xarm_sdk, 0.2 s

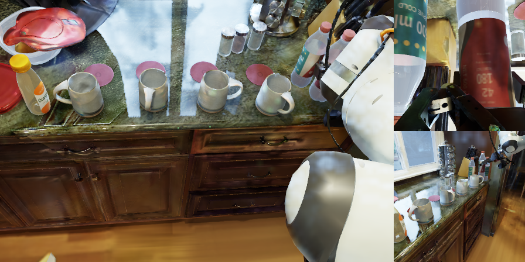R 667 -175 396, 84 5 -53, -6 100 0, 62. Camera -27 197 1091, 54 -4 -84, 7 -99 9
arm.set_servo_cartesian([667.2, -174.7, 396.1, -179.9, 57.8, -176.4])
arm.set_gripper_position(599)

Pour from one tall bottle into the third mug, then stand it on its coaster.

arm.set_servo_cartesian([665.7, -175.7, 397.7, -180.2, 58.0, -176.7])
arm.set_gripper_position(206)
